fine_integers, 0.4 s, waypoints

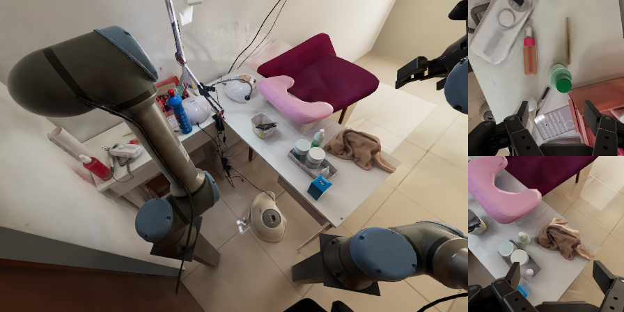R 369 -370 434, 49 0 -87, -1 -100 0, 87. L 511 667 175, 0 0 -100, 85 53 0, 69. Camera -118 2 763, 56 16 -82, 16 -98 -8
36932,-37020,43420,30399,-100,7926,8700,51084,66687,17477,15297,27434,33,6856

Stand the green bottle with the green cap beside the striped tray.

36935,-37026,43422,30397,-101,7926,8705,51866,68629,15958,15107,27542,54,6857
